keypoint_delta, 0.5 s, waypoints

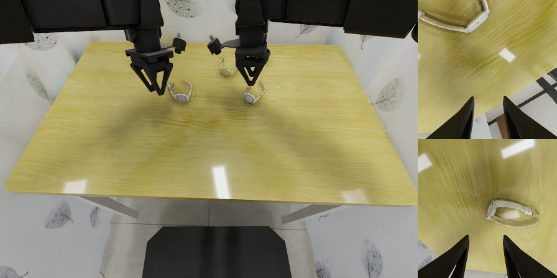R 113 349 398, 17 97 -20, 24 15 96, 42. L -137 341 349, 2 92 -40, 74 -28 -61, 36. Base. Camera 443, -1 86 51, 100 1 0

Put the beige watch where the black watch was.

R500500500499499495501500504 L500500500503499497497501503 B524494500
